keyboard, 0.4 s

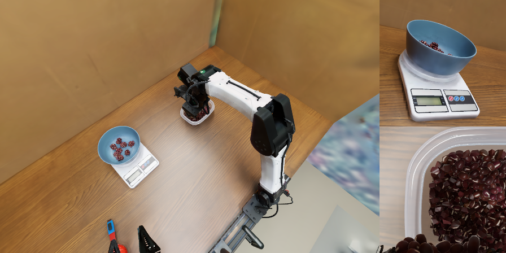R 19 646 413, -14 98 12, 61 -1 79, 40. L -166 584 -46, -37 9 92, 86 -35 38, 89. Camera 766, 1 88 47, 100 -1 0

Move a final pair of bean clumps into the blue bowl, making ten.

R> a38 r4 s25 i1 q2 j2 x3
